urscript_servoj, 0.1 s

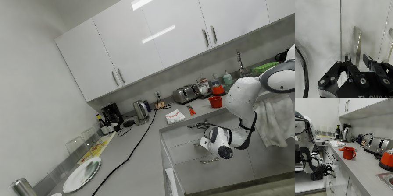R joints -5 83 12 -69 -119 129 55, 746 -71 -269, 58 -64 -51, -35 37 -86, 37. Camera 390 633 413, 77 -62 -14, -62 -68 -38
servoj([-0.0846, 1.4482, 0.2026, -1.1972, -2.0684, 2.2434, 0.9525])
rq_move(142)

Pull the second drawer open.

servoj([-0.0961, 1.4591, 0.2084, -1.1762, -2.0653, 2.2783, 0.9362])
rq_move(140)
